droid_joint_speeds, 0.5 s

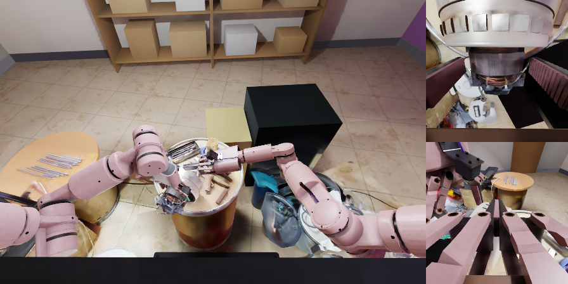R joints -63 123 138 -51 32 78 -118, 461 99 178, 5 93 -36, 100 -5 0, 0. L joints -114 -105 140 -95 -10 109 -45, 400 148 111, 8 -4 -100, -42 -91 0, 81. Torso joints 18. Base. Camera 62 1 779, 65 1 -76, 0 -100 -1

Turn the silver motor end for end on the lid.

[-0.05, -0.05, -0.20, 0.02, 0.14, -0.09, 0.09, 1.00, 0.00, 0.00, 0.00, 0.01, 0.00, -0.01, 0.00, 0.00, 0.000, 0.000, 0.000, 0.000]
